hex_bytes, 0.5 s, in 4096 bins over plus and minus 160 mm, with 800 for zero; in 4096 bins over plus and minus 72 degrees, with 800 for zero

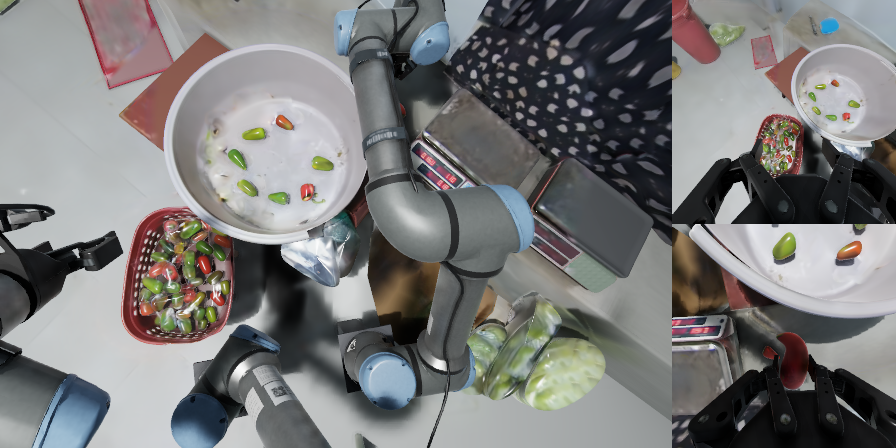R 211 776 582, 0 100 -1, -73 0 68, 45. L -356 514 59, -12 87 47, 98 4 19, 87. Camera 987, 8 98 18, 100 -8 0

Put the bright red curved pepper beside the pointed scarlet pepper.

61074CD648008008EAF44800800800800800800006
